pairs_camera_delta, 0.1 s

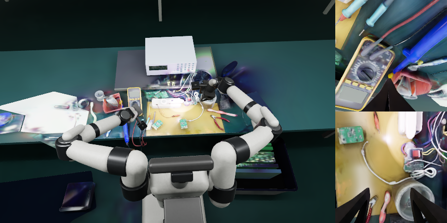R 201 -89 1194, -34 44 84, -4 -89 45, 52. L -208 18 1200, -16 10 98, -77 61 -18, 0. Camera 1169, 0 -51 -86

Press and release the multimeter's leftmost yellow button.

R: position x=+23 y=-5 z=-22 rotation rx=+0.2 ry=-0.2 rz=-0.3 grip=+1 | L: position x=-8 y=-14 z=+9 rotation rx=+2.0 ry=+0.5 rz=+5.7
